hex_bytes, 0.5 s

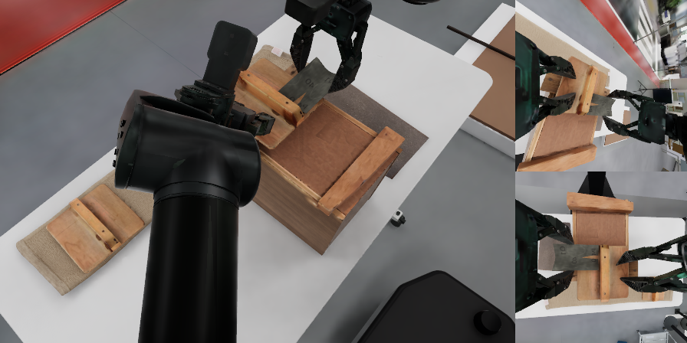R 104 538 519, -15 98 -11, -74 -4 67, 64. L -13 537 445, 28 69 67, 90 5 -43, 37. Camera 780, 0 85 52, 100 0 0

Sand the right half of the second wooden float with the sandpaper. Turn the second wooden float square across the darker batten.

801AC48047F779380070C8008008008008008009B9
